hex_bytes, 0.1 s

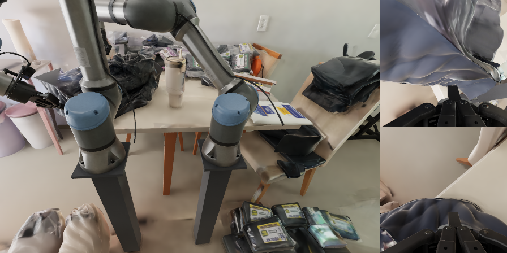R -486 322 1045, -5 100 3, 55 0 83, 0. L -502 398 632, 63 67 39, 77 -52 -36, 0. Camera 497, 3 59 80, 100 -6 0

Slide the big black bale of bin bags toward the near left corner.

8007F8801800800800FEC80B804802800800800FF9
